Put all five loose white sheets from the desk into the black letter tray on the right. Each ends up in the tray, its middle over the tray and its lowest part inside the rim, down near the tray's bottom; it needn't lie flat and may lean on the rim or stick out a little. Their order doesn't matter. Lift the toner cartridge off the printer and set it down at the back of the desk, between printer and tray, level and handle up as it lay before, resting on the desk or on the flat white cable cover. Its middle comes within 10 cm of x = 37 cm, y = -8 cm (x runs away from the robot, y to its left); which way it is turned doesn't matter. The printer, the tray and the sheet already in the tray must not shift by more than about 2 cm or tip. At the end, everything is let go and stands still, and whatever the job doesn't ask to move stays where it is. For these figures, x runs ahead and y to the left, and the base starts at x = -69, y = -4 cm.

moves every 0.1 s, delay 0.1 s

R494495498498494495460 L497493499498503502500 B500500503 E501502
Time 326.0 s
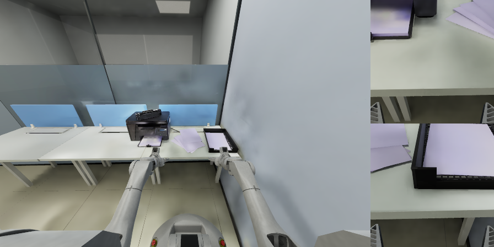C527 R564661407501564577600501498119e553604262 L452666407502567574600502495119e439604263 E500527

R488490495496487490460 L494486497495505504500
R489485495496485488460 L491480498495506505500
R492484496497485487460 L489479499495507505500
R491484496497485487465 L488479499495507505500
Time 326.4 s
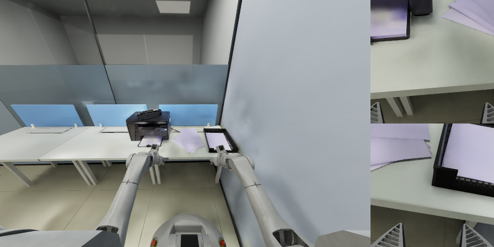C527 R558658405496568573598489516055e560604264 L450662406505572569599506488120e434602267 E500527

R493484496496486487489 L488479499495506506500
R493483497496486487500 L490479499495506505500
R493482498497485487500 L491479499495507505500
R494482498497485487500 L490480500498508504500
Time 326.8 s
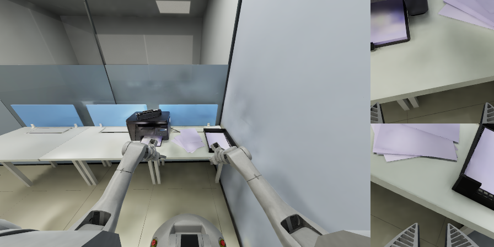C527 R552653401492573568589475538031e571603269 L446655404506577563597511478120e426597274 E500527

R500487501498492492500 L492488501500505502500
R506491505500499497500 L495495500499501502500
R502497502 L502498499497499501500
R495495498499494495500 L499491498494502503500e446448525
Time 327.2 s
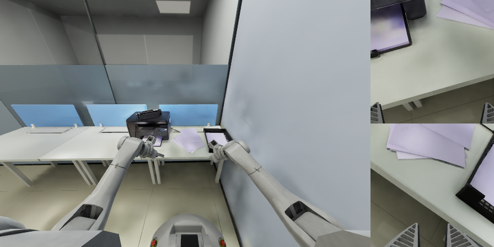C527 R551649401492576565582468547031e579599275 L444651404507578562595514473120e418592277 E500527

R489489496497487490500 L495484496492504504500e434430533
R492482498497485487500 L480476494490505508500e431417537
R495479500498486487500 L470470492490506510500e437411537
R495478501498486487500 L463466492489506510500e446408535
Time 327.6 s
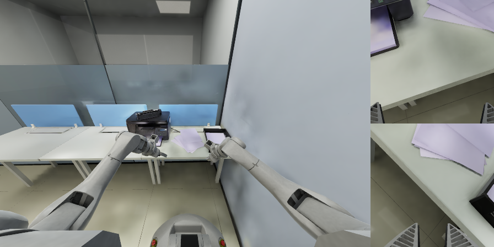C527 R545647397490580559568462563031e585595281 L449649404510581558593513465120e409581283 E500527

R493480498497486487500e499489519 L458464493490506511500e456410531
R488482495496486488500e505483524 L457462498492505510500e468417525
R489482496496486489500 L461460506496503508500e481434517
R495478499497486488500 L476465507498504506500
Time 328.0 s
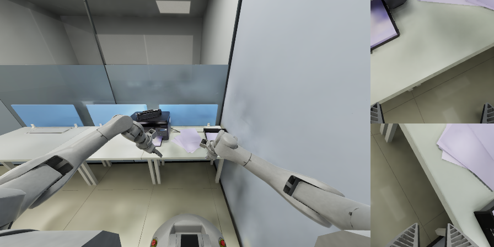C527 R540643393493585552545456578031e588589288 L441641398506589545587517454120e396554294 E500527

R496475500498485488500 L485470504497506505500
R496474500499485488500 L487473501496506505500
R496476499498485489500 L486469503497505505500
R495476498498485489500 L488468503497505504500
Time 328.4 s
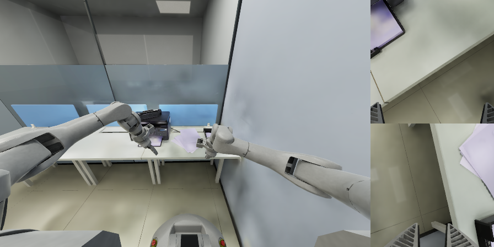C527 R538637389497589545520456588031e595577298 L435633397503592538581520445120e394536299 E500527

R495477497498483492500e517463518 L489468503496506504500
R494477495497482495500e521464512 L487468504497506505500
R498475497497482496500 L488464505499506503500
R498479493496481496500 L488465501500507502500
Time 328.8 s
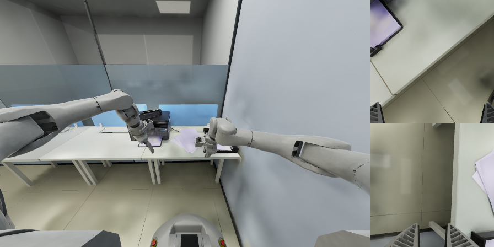C527 R536630386496592539493461592031e600564304 L431624395501595530574520436120e396521302 E500527

R498483489496481496500 L488468497501507501500
R498484488495481496500e516469504 L489468497502508500500e492469483
R499484488495481496500e515466505 L488469496502508501500e492469482
R501476495497481497500 L488460501503508500500
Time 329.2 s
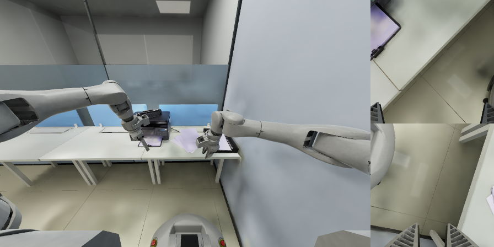C527 R535626379491595529466470589031e606556305 L426615391503596528567519428120e393511298 E500527

R501479491497481497500 L489464498502508500500
R501483487495481496500 L489468496502507500500
R501483486495482496500e505471505 L490470495502507500500
R502483486496481496500e505468505 L489471493501508500500
